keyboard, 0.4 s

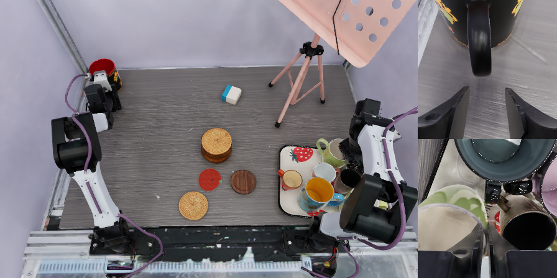R 431 843 406, 39 91 12, 36 -3 -93, 6. L -415 903 709, -19 44 88, 98 0 21, 42. Camera 951, -2 86 50, 100 2 0

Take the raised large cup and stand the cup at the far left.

R> a6 r39 s9 k3 j1 x6 L> d80 r8 s75 k2 e14 l1
